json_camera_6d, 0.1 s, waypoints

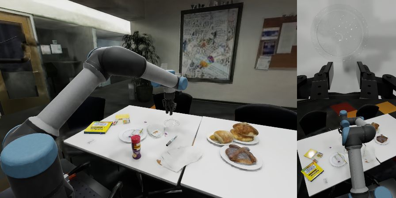R 151 96 1076, 3 96 29, 56 23 -80, 33. Camera 527, -3 -96 -29
{"arm": {"position": [0.151, 0.096, 1.076], "rotation": [0.826, -0.190, 0.530, 0.563, 0.227, -0.795], "gripper": 0.033}}

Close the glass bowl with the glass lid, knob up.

{"arm": {"position": [0.175, 0.090, 1.105], "rotation": [0.825, -0.182, 0.535, 0.565, 0.225, -0.794], "gripper": 0.033}}
